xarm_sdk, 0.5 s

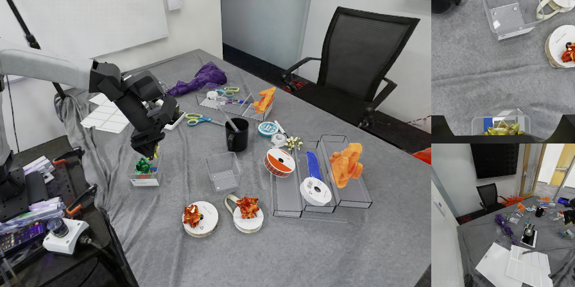R 391 -166 122, 27 -26 -93, -61 -79 5, 46. Camera 269 -727 623, 40 63 -67, 81 -58 -6
arm.set_servo_cartesian([391.5, -166.5, 121.7, 177.1, -21.9, -36.3])
arm.set_gripper_position(525)

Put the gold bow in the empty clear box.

arm.set_servo_cartesian([414.6, -189.2, 153.4, 177.4, -22.9, -33.6])
arm.set_gripper_position(491)
